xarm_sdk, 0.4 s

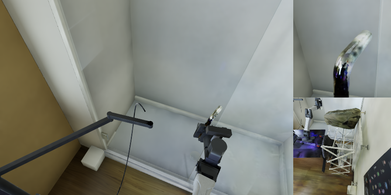R 650 -280 244, 99 -15 -3, -15 -98 -10, 63. Camera 168 6 1010, 66 -1 -76, -1 -100 1
arm.set_servo_cartesian([649.6, -279.8, 243.7, -104.2, -84.0, -84.3])
arm.set_gripper_position(726)

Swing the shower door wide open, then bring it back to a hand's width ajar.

arm.set_gripper_position(216)
